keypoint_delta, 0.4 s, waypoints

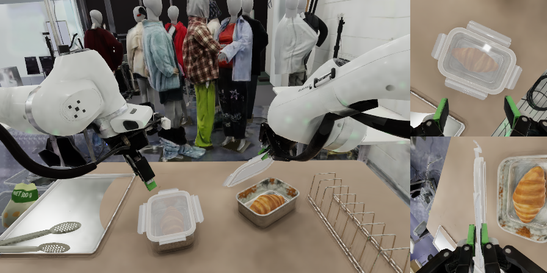R 159 360 650, -34 80 49, 46 60 -66, 6. L -175 364 542, 22 97 14, 57 -1 -82, 78. Camera 554, -2 41 91, 100 5 0

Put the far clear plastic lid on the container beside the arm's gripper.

R500500501502503497497496504 L480497493502500499497499506
